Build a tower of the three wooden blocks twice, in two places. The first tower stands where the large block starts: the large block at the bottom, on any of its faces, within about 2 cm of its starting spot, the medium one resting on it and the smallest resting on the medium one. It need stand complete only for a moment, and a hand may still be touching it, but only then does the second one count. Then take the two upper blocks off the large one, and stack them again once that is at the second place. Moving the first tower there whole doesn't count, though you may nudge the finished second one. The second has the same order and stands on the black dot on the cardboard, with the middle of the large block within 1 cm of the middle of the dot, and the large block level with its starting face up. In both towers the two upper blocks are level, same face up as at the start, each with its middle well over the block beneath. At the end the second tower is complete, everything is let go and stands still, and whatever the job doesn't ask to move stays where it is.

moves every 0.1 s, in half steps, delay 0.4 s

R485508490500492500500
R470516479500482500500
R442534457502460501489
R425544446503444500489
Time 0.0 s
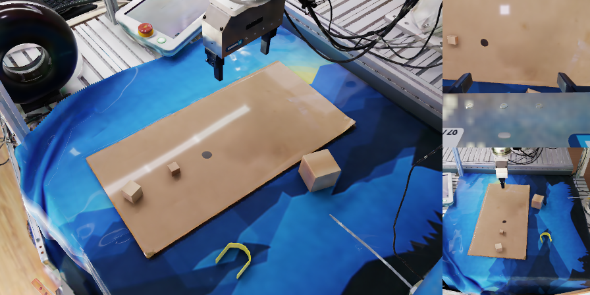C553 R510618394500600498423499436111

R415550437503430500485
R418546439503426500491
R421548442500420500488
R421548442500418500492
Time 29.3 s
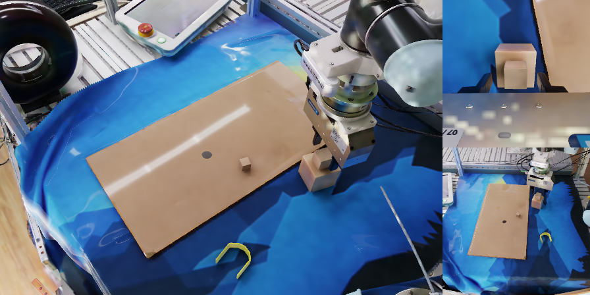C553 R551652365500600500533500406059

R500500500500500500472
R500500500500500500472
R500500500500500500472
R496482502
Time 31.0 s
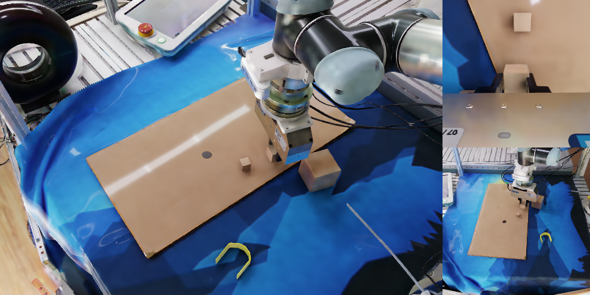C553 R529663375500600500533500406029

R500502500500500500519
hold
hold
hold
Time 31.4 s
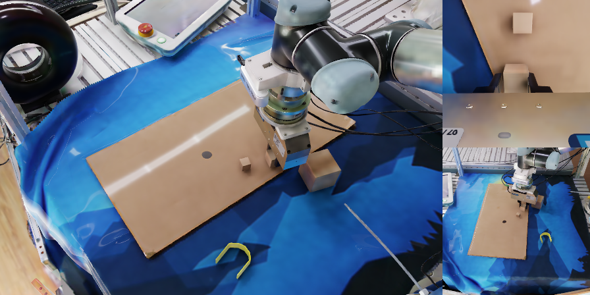C553 R528667375500600500533500406040

R500476500
R500452500
R525412490500500500515
R548392481502500501515
R594408462502500501532
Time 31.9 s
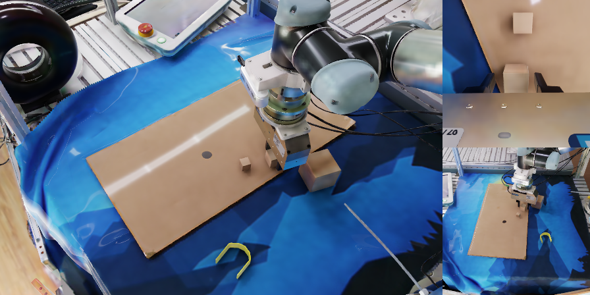C553 R528667375500600500533500406051

R619442452502500501525
R605492456500500500514
R569514470
R527520487
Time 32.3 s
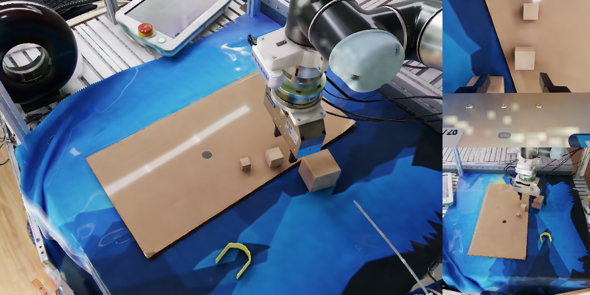C553 R534653372500600499533500406070

R512508495
hold
hold
hold
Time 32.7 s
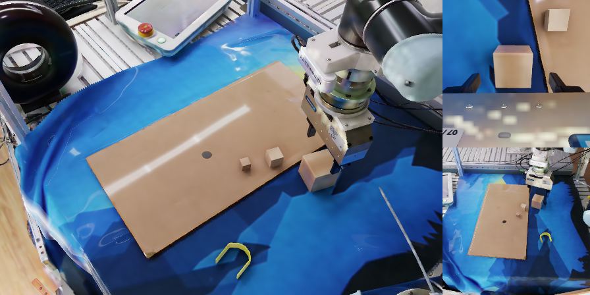C553 R550650365500600500533500406089

hold
R500522500
R500544500
R498560499
R498558499
R500544500
R500530500
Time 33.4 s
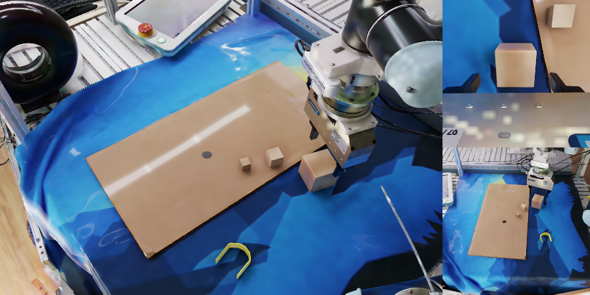C553 R551653365500600500533500406089

R500512500500500500460
R500506500500500500460
R500500500500500500460
R500500500500500500460
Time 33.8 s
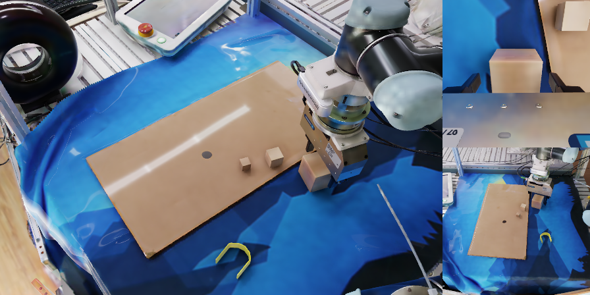C553 R551662365500600500533500406089

R500500500500500500460
R500500500500500500460
R500476500
R499452502
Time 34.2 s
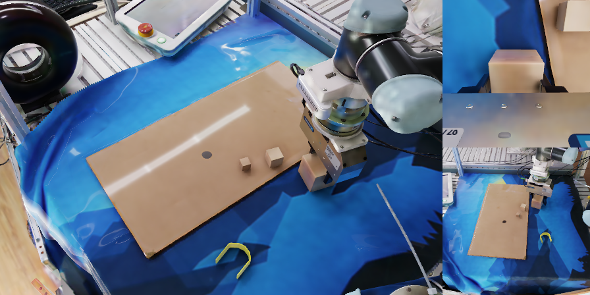C553 R551663365500600500533500406059

R469414508
R439396516
R391412525
R367446531
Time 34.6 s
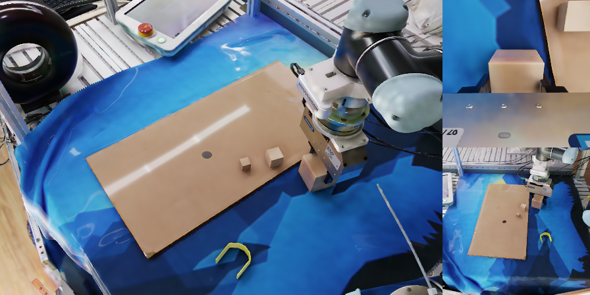C553 R551661365500600500533500406059

R348486535
R347502536
R347526536
R347536536
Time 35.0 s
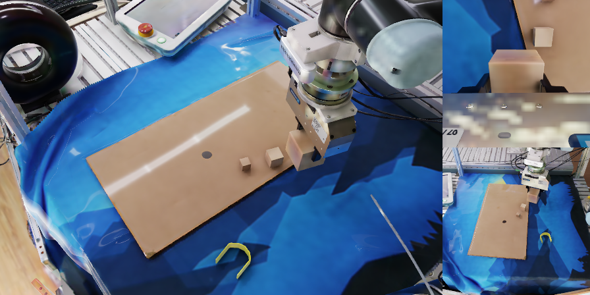C553 R538646368499600500533500406059

R366550532
R383554528
R427554516
R455546512
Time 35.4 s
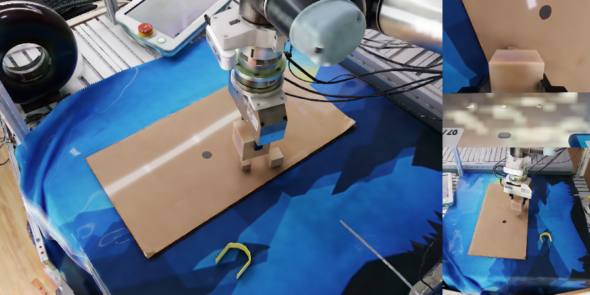C553 R511647374500600500533500406059

R488532505
R496526502
R501512498501500498523
R500506500501500498523
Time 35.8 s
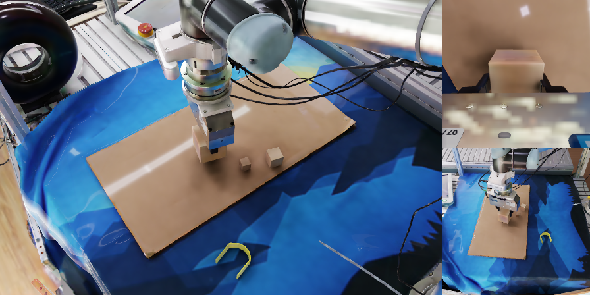C553 R492657379500600500533500406059

R500502500500500500519
hold
hold
hold
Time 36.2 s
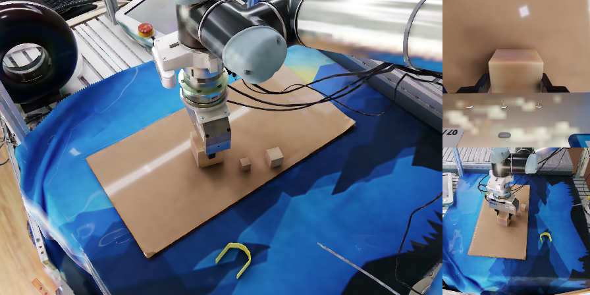C553 R491661379500600500533500406070

hold
R500480500
R500462500
R503434500
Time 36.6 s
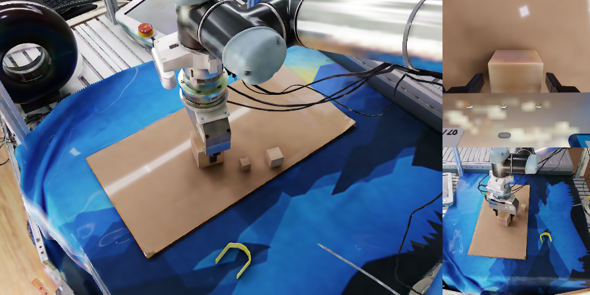C553 R491661379500600500533500406080

R507424501
R545438497500500500492
R580460493500500500492
R621492489500500500487
R634508486500500500491
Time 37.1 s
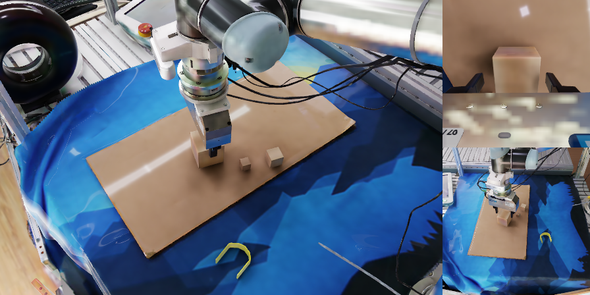C553 R491654379500600500533500406080

R634528486500500500490
R625534487502500501494
R587540491
R556538493
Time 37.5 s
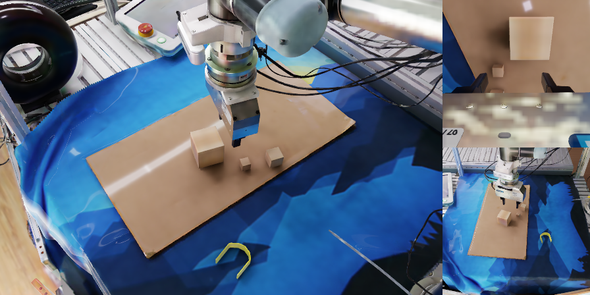C553 R506648377500600500533500406068

R520522499
R510508498
hold
hold
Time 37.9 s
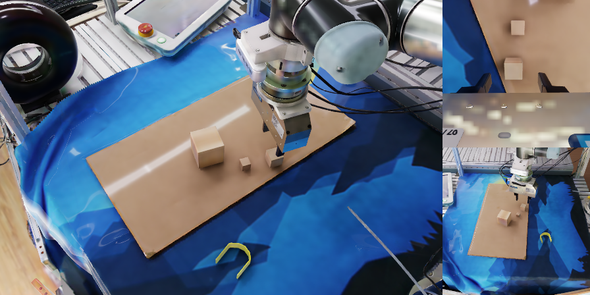C553 R527654375500600500533500406061

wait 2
R500520500
R500542500
R499556502
R500552500
R500538500
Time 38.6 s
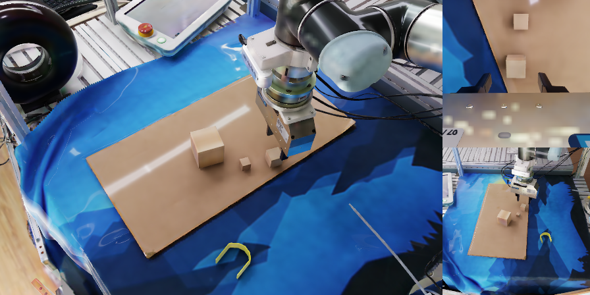C553 R528656375500600500533500406061

R500528500
R499514502498500499460
R500508500498500499460
R500502500500500500460
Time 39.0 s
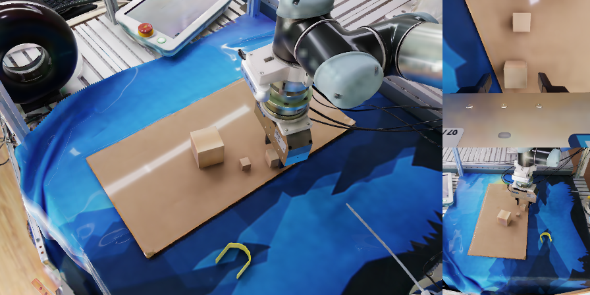C553 R528665375500600500533500406061

R500500500500500500471
R499500502500500500471
R499500502500500500471
hold
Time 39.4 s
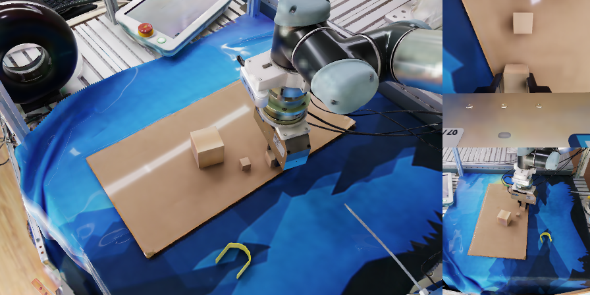C553 R528667375500600500533500406030

hold
hold
hold
R496480499
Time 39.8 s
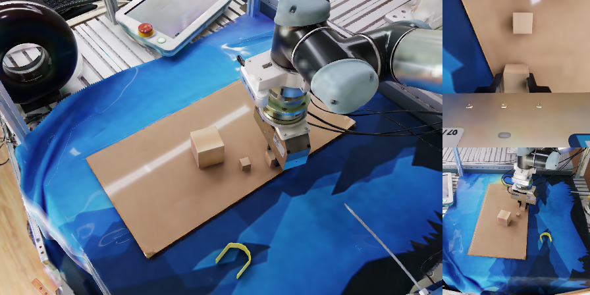C553 R528667375500600500533500406030

R490462499
R456432505
R428418509
R393414513
R380426513
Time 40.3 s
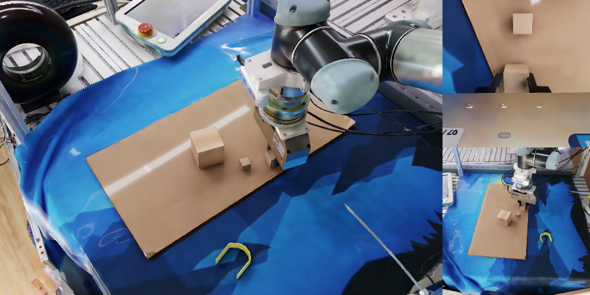C553 R528666375500600500533500406030

R371444515
R372458513
R403486511
R432504508
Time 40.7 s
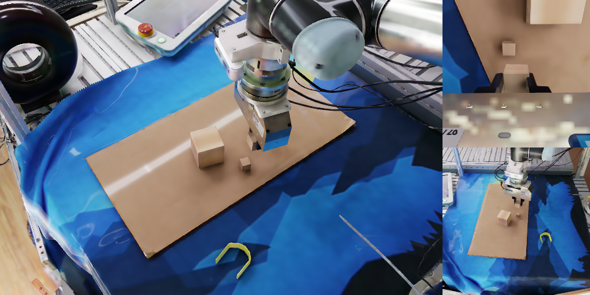C553 R514652376500600500533500406030

R472512505
R486504504
hold
hold
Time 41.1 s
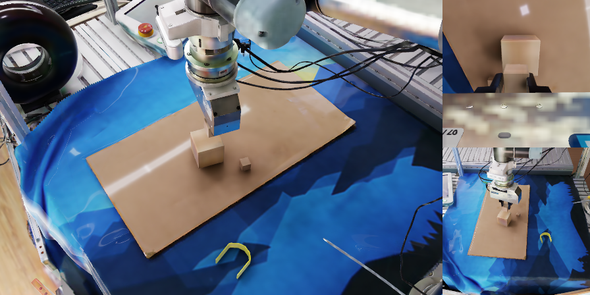C553 R494646378500600500533500406029

R500514503
R500528503
R502534501
R500528500
R500516500500500500523
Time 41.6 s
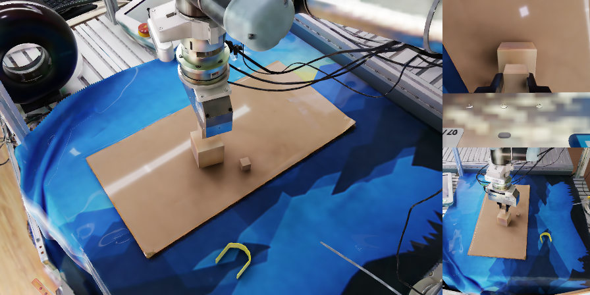C553 R491647379500600500533500406029

R500508500500500500523
R501502498500500500519
hold
hold
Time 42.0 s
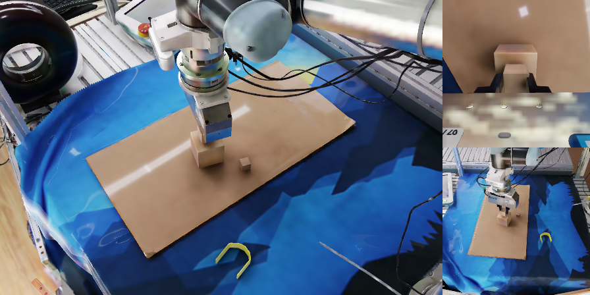C553 R491651379500600500533500406031

hold
hold
R500478500
R500456500
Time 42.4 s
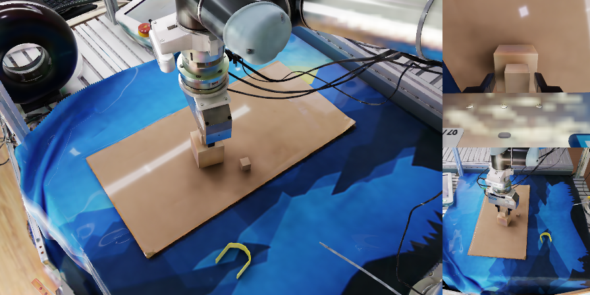C553 R491652379500600500533500406051

R511426496
R521416494
R554458483
R578510475
R594572465
R588594468
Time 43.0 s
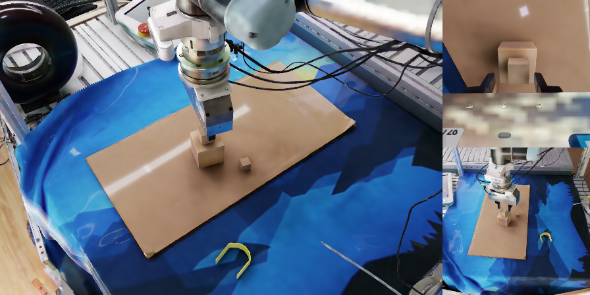C553 R492644378500600500533500406051

R562592477
R537570487
R511534496
R504516498
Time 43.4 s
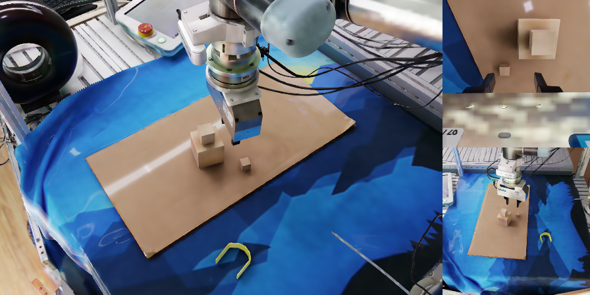C553 R506647374500600500533500406051

hold
hold
hold
hold
